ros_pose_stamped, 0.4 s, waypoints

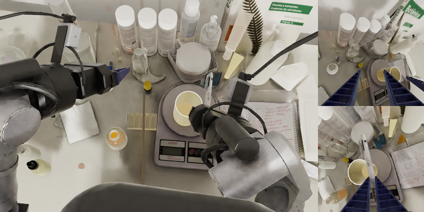R 359 -96 168, 58 17 -80, -13 -95 -30, 12. L 411 116 239, 62 -48 -63, -17 -86 49, 49. Camera 143 -11 889, 29 4 -96, 13 -99 0
right_pose: {position: {x: 0.3586, y: -0.0957, z: 0.1676}, orientation: {x: -0.942, y: 0.109, z: -0.291, w: 0.124}}
right_gripper: {position: 0.0122}
left_pose: {position: {x: 0.4106, y: 0.1158, z: 0.2385}, orientation: {x: 0.902, y: 0.006, z: 0.340, w: 0.267}}
left_gripper: {position: 0.0492}

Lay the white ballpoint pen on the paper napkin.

right_pose: {position: {x: 0.3699, y: -0.0068, z: 0.1954}, orientation: {x: -0.919, y: 0.008, z: -0.331, w: 0.213}}
right_gripper: {position: 0.0000}
left_pose: {position: {x: 0.4015, y: 0.0718, z: 0.2407}, orientation: {x: 0.891, y: 0.032, z: 0.293, w: 0.344}}
left_gripper: {position: 0.0432}
